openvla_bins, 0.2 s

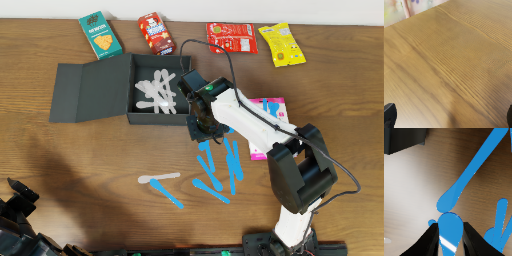R 37 21 911, -5 36 93, 96 -23 14, 20. L -453 157 745, -69 -42 59, 67 -68 29, 90. Camera 924, 7 -34 -94

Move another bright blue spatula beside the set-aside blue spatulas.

134 125 134 127 130 134 0 128 128 128 128 128 128 255
